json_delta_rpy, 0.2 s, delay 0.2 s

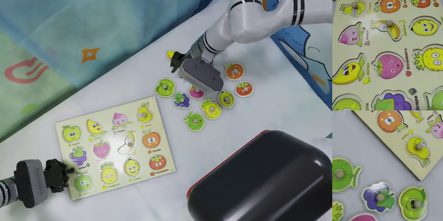R 340 -135 64, 17 29 -94, 88 39 28, 23. L 307 273 18, -10 -49 -87, -90 42 -13, 0. Camera 164 45 864, 14 -10 -99, -61 -80 0

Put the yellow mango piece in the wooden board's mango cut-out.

{"right": {"position": {"x": 6.5, "y": -32.5, "z": 1.8}, "rotation": {"roll": 5.5, "pitch": 6.7, "yaw": -15.3}, "grip": 0.37}}
